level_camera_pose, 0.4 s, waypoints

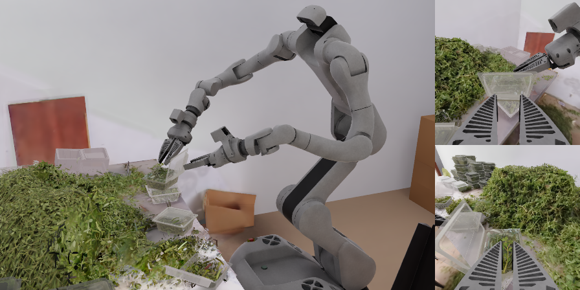R -215 730 1819, -42 57 -71, -86 0 51, 20. L -102 708 1726, -81 43 41, 45 -1 89, 45. Camera 884, 0 34 94, 100 0 0
R446683705458557429414500551020 L474677682419543541545499589045

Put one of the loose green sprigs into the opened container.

R447684697462556427411500546017
